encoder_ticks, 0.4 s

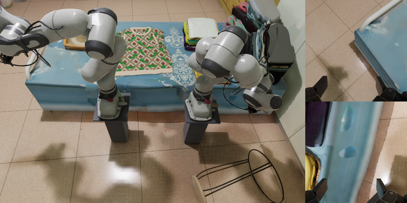R joints -35 -32 -94 -163 -3 144 -45, -29 -601 72, 59 -2 -81, -79 -22 -57, 88. L joints 53 -37 35 -139 14 124 24, 7 763 374, 19 26 -95, 81 -59 0, 88. Camera -839 0 1162, 59 1 -81, 2 -100 0
1649,1684,975,188,2015,3684,1540,88,2650,1631,2448,461,2207,3456,2324,88

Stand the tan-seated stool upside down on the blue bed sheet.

1612,1690,874,187,2005,3736,1502,88,2649,1632,2446,461,2209,3455,2320,88
